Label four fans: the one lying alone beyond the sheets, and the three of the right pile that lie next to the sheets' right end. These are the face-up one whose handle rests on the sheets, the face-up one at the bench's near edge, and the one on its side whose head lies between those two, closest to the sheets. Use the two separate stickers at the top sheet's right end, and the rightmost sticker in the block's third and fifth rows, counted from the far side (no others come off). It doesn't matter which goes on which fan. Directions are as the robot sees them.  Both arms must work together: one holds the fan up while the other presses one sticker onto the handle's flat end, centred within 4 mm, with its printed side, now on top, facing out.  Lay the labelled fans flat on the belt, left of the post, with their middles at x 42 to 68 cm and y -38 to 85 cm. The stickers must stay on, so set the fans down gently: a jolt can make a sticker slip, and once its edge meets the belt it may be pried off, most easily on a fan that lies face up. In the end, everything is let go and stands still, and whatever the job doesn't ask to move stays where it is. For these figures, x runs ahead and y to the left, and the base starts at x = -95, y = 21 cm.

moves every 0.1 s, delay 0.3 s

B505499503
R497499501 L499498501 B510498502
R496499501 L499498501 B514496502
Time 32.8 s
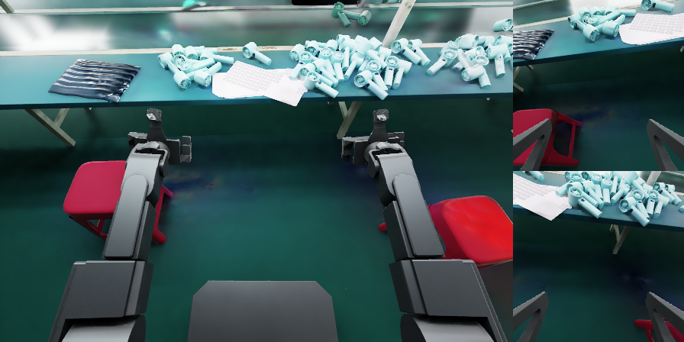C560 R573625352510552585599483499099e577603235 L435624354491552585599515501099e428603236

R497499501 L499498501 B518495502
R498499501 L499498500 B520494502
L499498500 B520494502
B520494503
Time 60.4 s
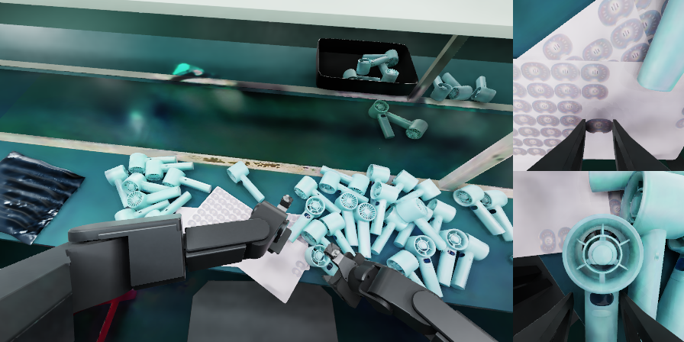C560 R550662270465589530566500575047e616586206 L509660289500600500583500444027e438592274

R502501500500500500467 L502472511518503491500
R502500500500500500471 L501473510518503491500
R502493500500500499471 L501474508517503492500
R502484500500500499471 L501476505516503492500
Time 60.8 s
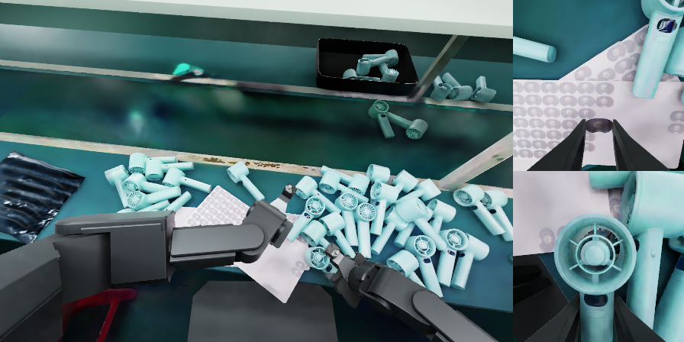C560 R550662270465589530566500575031e616586206 L511649296509597524581507442027e434589275

R500469501503500498490 L501477504516502492500
R500456503507500496490 L499477505516502493500
R498458512506504497490 L500477505517502493500
R493465520503508500490 L500477506517502492500
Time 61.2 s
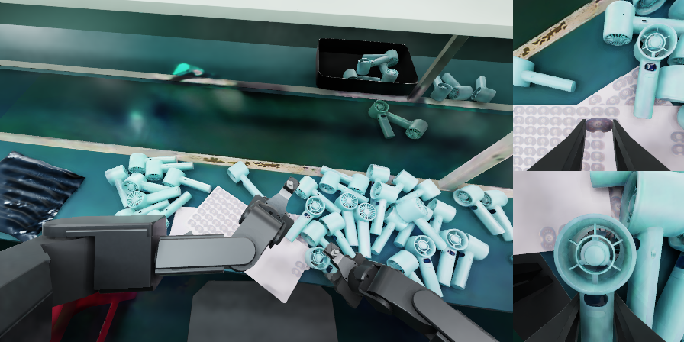C560 R550660269467590529566500575031e616585206 L513640302520585549580514442027e431589274

R490475531499513503490 L500478505516503492500
R482480541497516507490 L498477507516502493500
R483482546497517507490 L498477508516501493500
R488486543495517506490 L499477507517502493500e491504487
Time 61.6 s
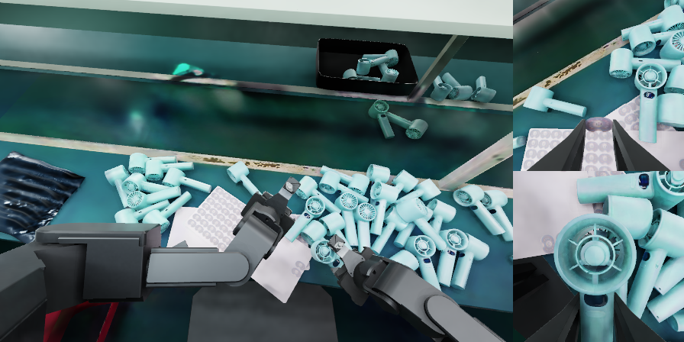C560 R552650272476592531572495569031e616585204 L515631306530567568580521444027e428590272

R490491539494517505490 L497479507517502493500e491504487
R489492540494517505490 L494482509516500493500
R488491539494517506490 L492489509510499497500
R489491540494517506490 L491499505
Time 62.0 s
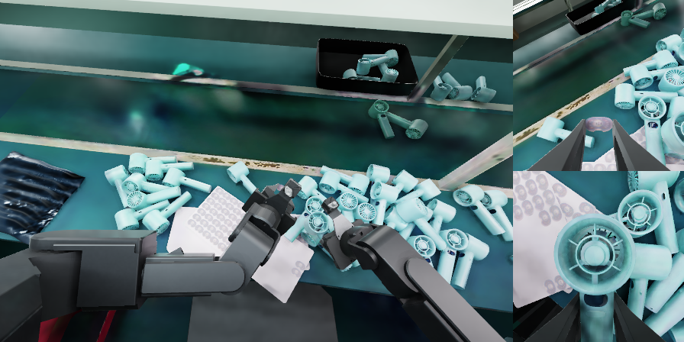C560 R546645287477593529586506550031e605595211 L518621309540543581580526446027e427590269

R490491539493517506490 L492501502
R489492539493518506490 L492500502
R488492539493517506490 L492500502
R488492538493517505490e477504540 L492500502
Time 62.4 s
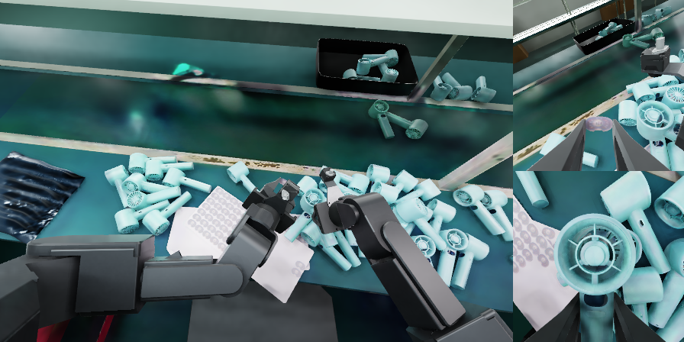C560 R542642301478594524595516527031e592602222 L518617311543532584581528448027e426591267

R491492538493517504490e481500543 L494500501
R490492537493515504490 L497499501
R485493536492516506490 L499499500
R485493536492516506490
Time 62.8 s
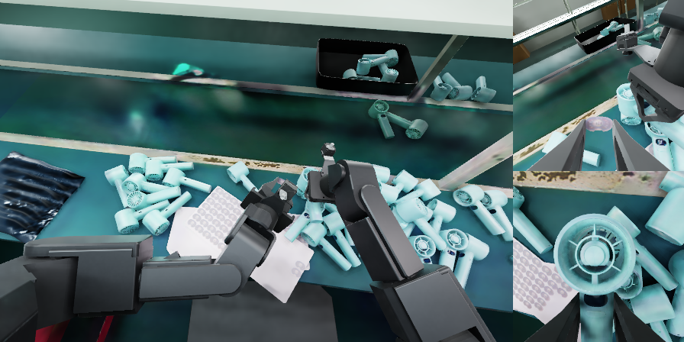C560 R539640316477595519597524498031e581605236 L517617312542532585581529449027e425591267

R491493535493515505490e487489542 L503504509
R493495530494513504490e495487538 L506508516
R496497523495509501490 L507511520
R499499512497505501490 L508506513
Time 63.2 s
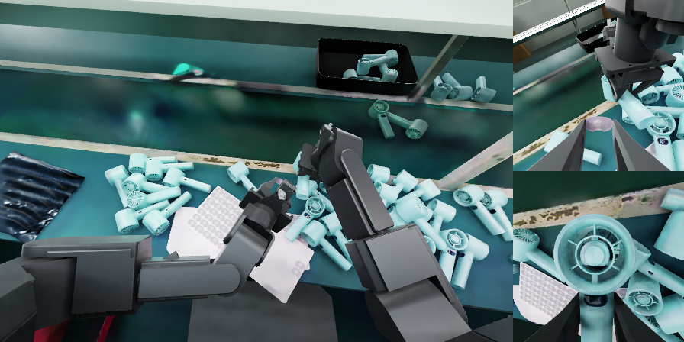C560 R534637329474595514592529473031e572604251 L516617312542532585581529449027e425591267

R493498510497504502490 L509500511
R494497511497505502490e504491518 L508498511
R494494514498505502490e507488522 L508498512
R501494513500502499490 L509497511
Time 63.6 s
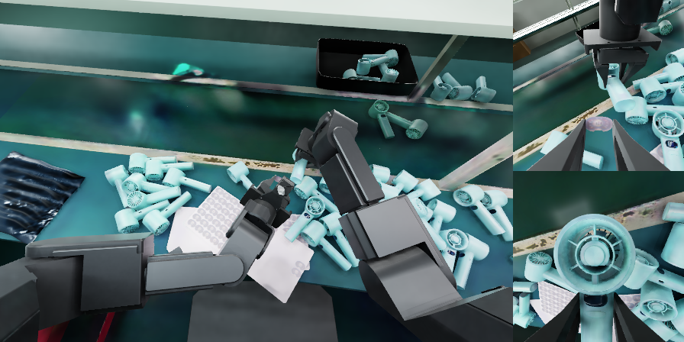C560 R533637336474596511587528461031e570600262 L516622315541533585581529450027e426591267

R508499510499504500490 L508497509
R508501508498505500490 L507497509
R505498510499505500490e511490515 L507497509
R502495511499504501490e513488518 L508497510
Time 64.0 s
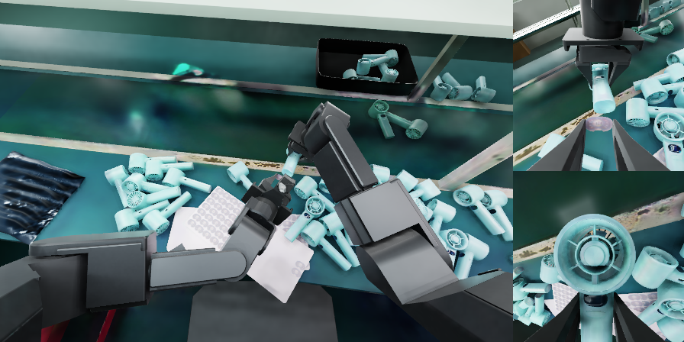C560 R528635340471595509584530455031e570597268 L517623317541533585581529450027e427591268

R508495509 L508496508
R510499505 L507495507
R509501501 L507495506
R508500501 L507495506
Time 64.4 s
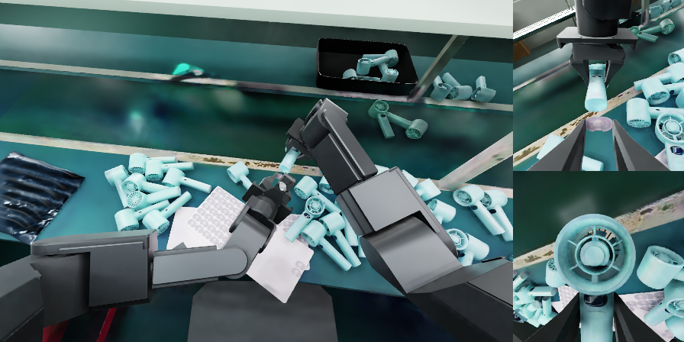C560 R527635343470595508581530450031e571594273 L517624318541533585581529450027e428592268

R508500501 L507495506
R508500501 L505495504
R506500501 L502498502
R502499501
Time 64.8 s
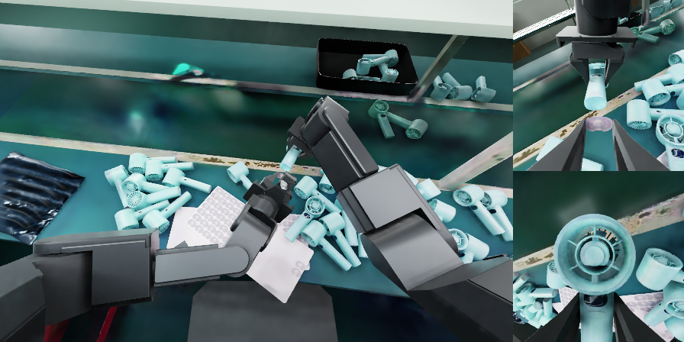C560 R528635343470595508581530450031e571594273 L518623319541533585581529450027e428591268

hold
hold
R500499501504503507490 L502500503
R499499501507505512490 L504500506
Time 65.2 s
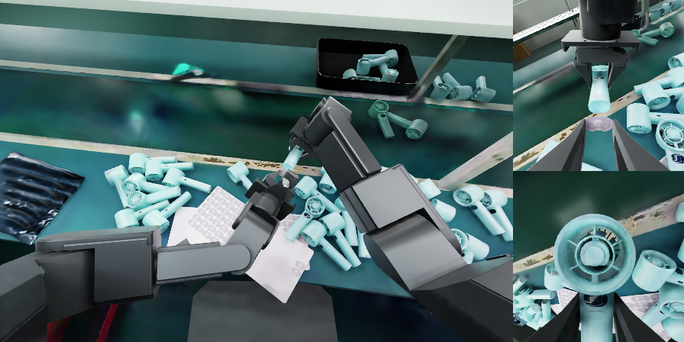C560 R530635344471595508581529449031e573594273 L519623320541532585581529450027e429591269

R501500497505505510490 L503500506
R496500495504504511490e504509482 L502501506
R494496500508505514490e503510480 L502503505
R502495501507504508490 L501502504
R505500496501502503490 L501502505
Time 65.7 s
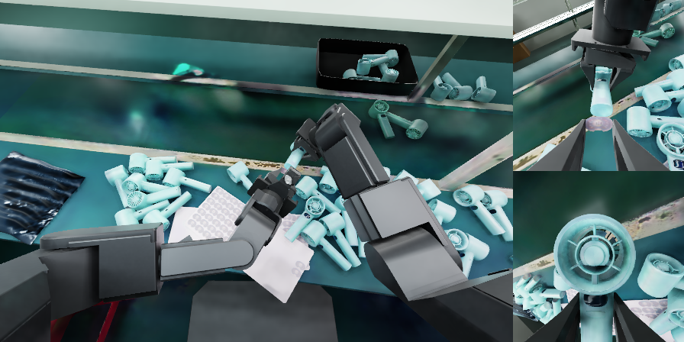C560 R530635344459590516573542447031e573597267 L520623322542532585581529449027e430591270

R501499499 L502503506
R499498500 L501502505
R500498501 L500500502
R500498501
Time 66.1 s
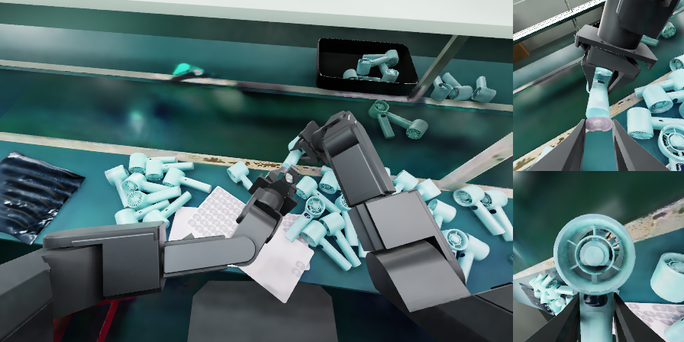C560 R529635344452585522567552446031e574599263 L521624323542532585581529449027e431591271

R500498500
hold
hold
hold
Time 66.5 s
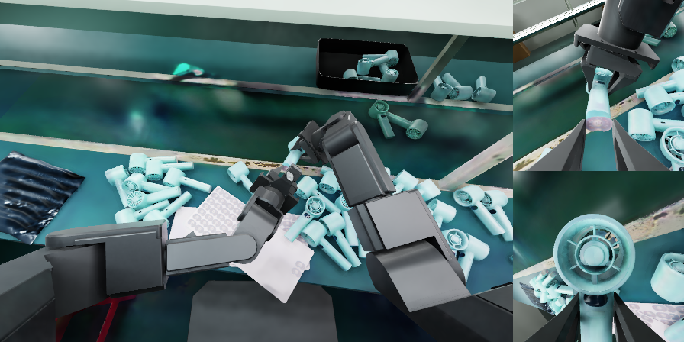C560 R529635344452585522567552447031e574599263 L521624324541532585581529450027e432591271

hold
L500502503
L501504506
L500504506
L501502506
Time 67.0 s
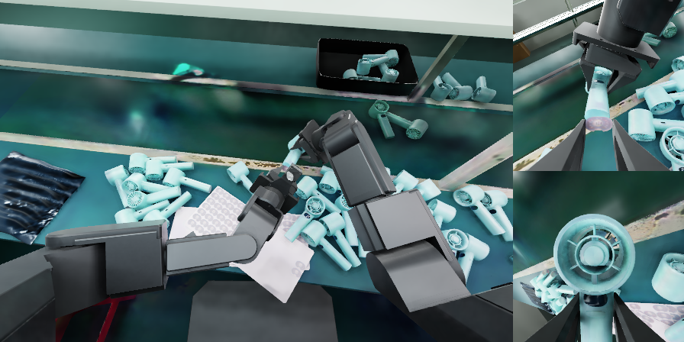C560 R529634344452585523567552447031e574599263 L522624324542532585581529449027e432591271

L503501505
L503501506
L504501505
L504501505
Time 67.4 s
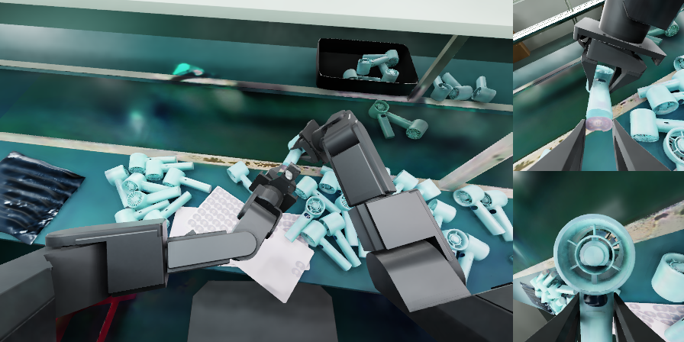C560 R529634344452585523567552447031e574599263 L521625326541532585581529450027e432591271

L504501505
L503501505
L503500505
L503500504
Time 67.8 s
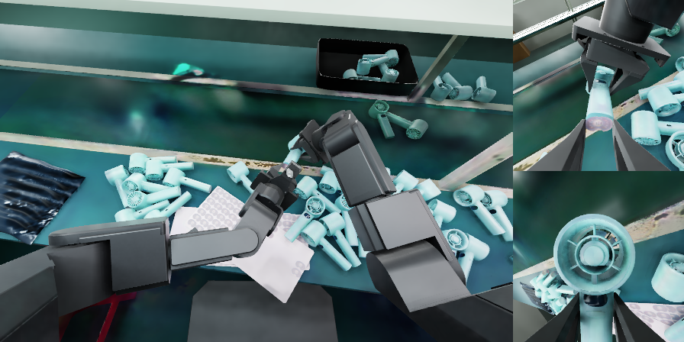C560 R529634344452585523567552447031e574599263 L522626327541532585581529450027e433591272

L503499502
L502499502
L502499502
L502499502
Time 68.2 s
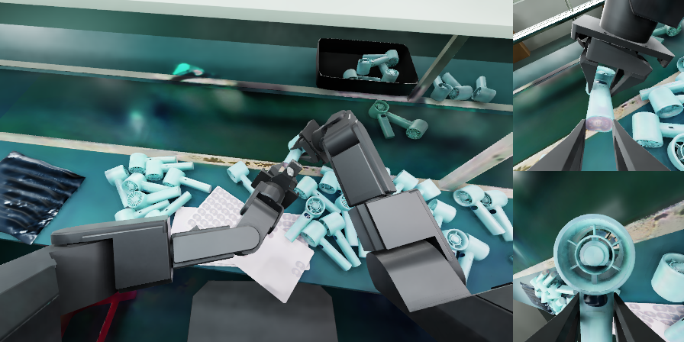C560 R529634344452585523567552447031e574599263 L522627328541532585581529450027e433591272

L501499502
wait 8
L500500500500500500539
L500500500500500500539
R498500500 L502501498499501500527
R497500500 L502503495499501500507
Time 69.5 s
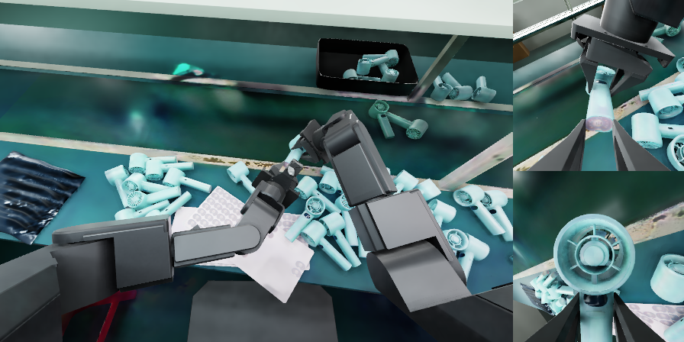C560 R530634344452585524567552447031e574599263 L523627328541532585581529449027e434591273

R497500500 L500503496
R497500500 L500502496
R497500500 L500502497
R497500500 L500501497
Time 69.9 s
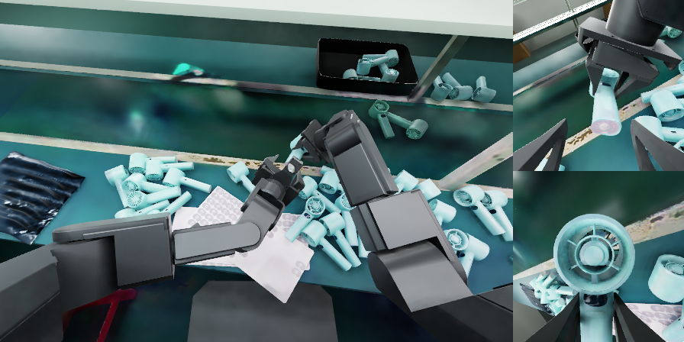C560 R531634344452585523567552447031e574599263 L523626330541532585582529450065e434591273

R497500500 L499501498
R498501500 L497500493
R500501499 L494498489
R514504506503497497490 L493494481
R528506513506494494490 L488495475
R540510515505494492490 L487496474
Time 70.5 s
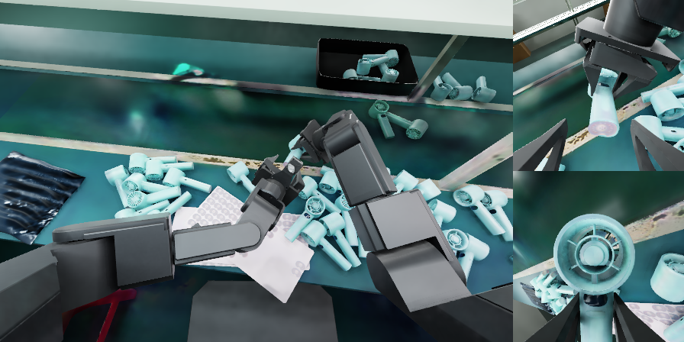C560 R530634344452585523567552447031e574599263 L523625329541532585582529450065e433591273

R552511518505495490490 L489501477494500502500
R550508520506495490490 L490507481489499503500
R545508518506495491490 L491506484489499503500
R545509517505494491490 L490506485489499504495
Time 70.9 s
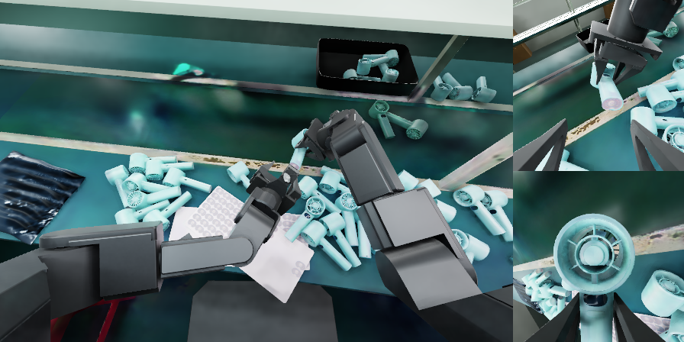C560 R535636348453585525574553459031e579597264 L519624322540534585581529450065e430591271

R548509517505494491490 L490506485488500504495
R549508518506495491490 L490505487489500503500
R549508517506495491490 L489504489490499504500e491498497
R549509516505495491490 L489504489489499505500e493498499
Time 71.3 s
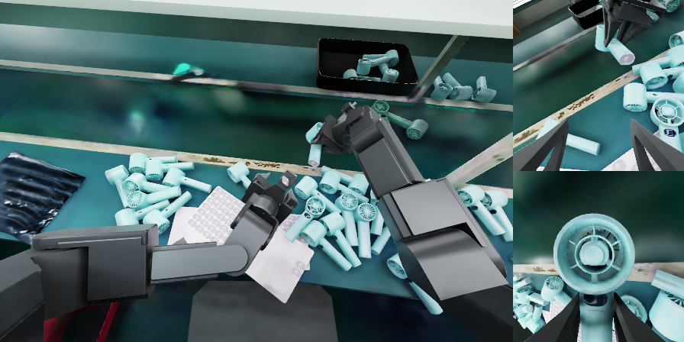C560 R546638353458586529582550472031e586594266 L516627317536548580581526447064e428590270

R548508516505496491490 L490502491490498503500
R550508517505496491490 L489503490490499503495
R550508517505495491490 L488505490489499504495
R551508516505496490490 L488503492490498504500
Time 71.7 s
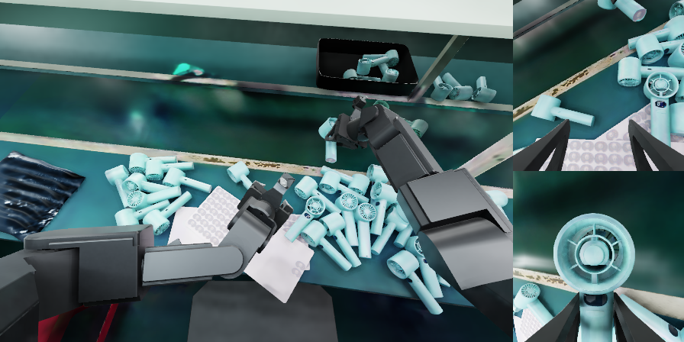C560 R560641361463586534589543488031e594588270 L513631310531566569580522444060e426590270

R552511515504497491490 L489502492490498504500
R551516513503497492490 L489503490488499504500
R547515510501499493490 L490502493491499504500
R543523506499502495490 L487502494490498505495
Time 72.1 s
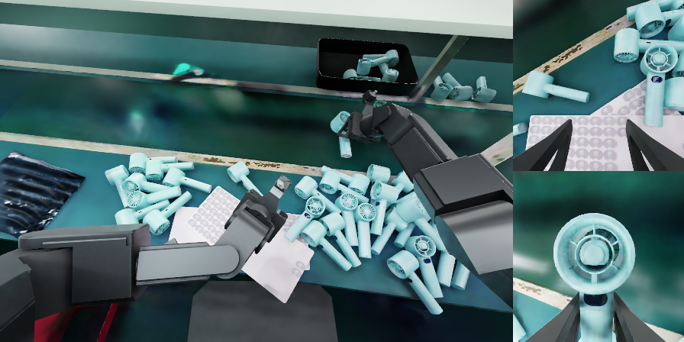C560 R572643368466585540593536502031e599582275 L509635304525579557580517442055e424589270

R539530505499502496490 L486505489486498505495
R530525500496504497490 L491501496492499503500
R513518497496503499490 L489502496492498504500
R505514495497501500490 L491501498494499503500
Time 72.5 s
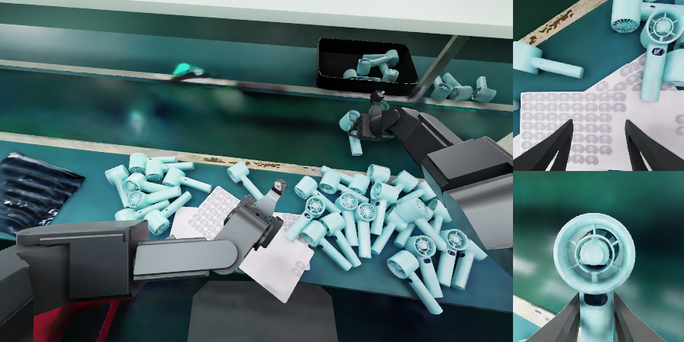C560 R584649373469584544595529510031e600574283 L505639298517590540580511441052e424588271

R506513496496502499490e492495512 L496498503
R510510498e499502505 L492502498494499502500
R507510499 L492504498495499502500
R504510500 L494502503
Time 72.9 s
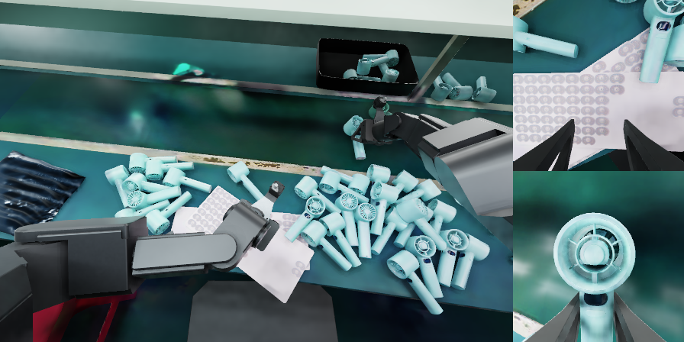C560 R587655373471586542595529507031e595567293 L503641294512595530580508441050e424587272

R504511500 L496498505
R504508500 L492503497494499503495e498497513
R504505500 L487509489487498506495e498492515
R502501501 L484512489486499507494
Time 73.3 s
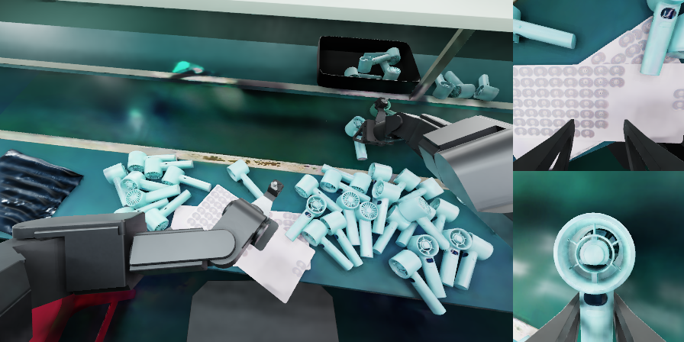C560 R587653370472586542596528506031e593564291 L500637290510597524580506441050e422584272

R501498503 L485514489486498507500
R501498503 L486520496492498506500
L490521502497498503500e501495508
R501502500 L492520501498497502500e502495509
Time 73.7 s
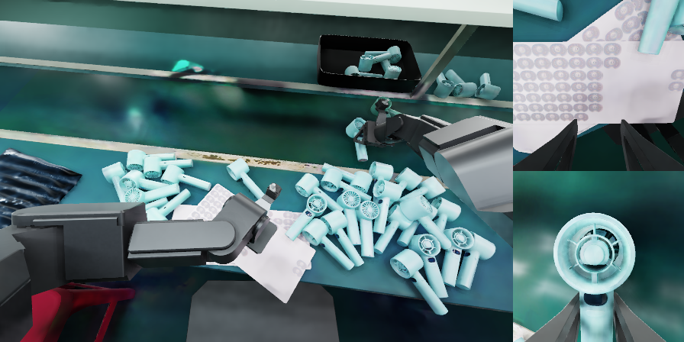C560 R588654369472587541596528505031e593563291 L498638284504600505581500441043e422581275

R500502500 L492515505500500504500
L495512507
L495512506
L497510504
